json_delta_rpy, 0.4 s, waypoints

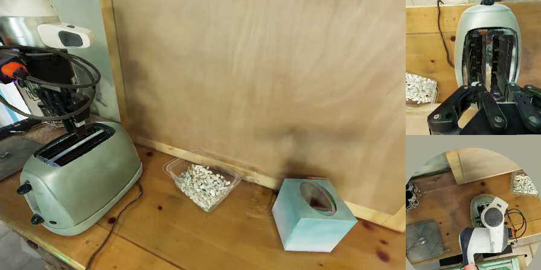R 360 -108 221, 2 -1 -100, -4 100 -1, 30. Camera 163 -522 466, 75 35 -56, 45 -89 5

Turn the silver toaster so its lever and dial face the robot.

{"arm": {"position": {"x": -6.9, "y": 3.5, "z": 70.0}, "rotation": {"roll": 0.8, "pitch": 1.2, "yaw": -0.2}, "grip": 0.97}}
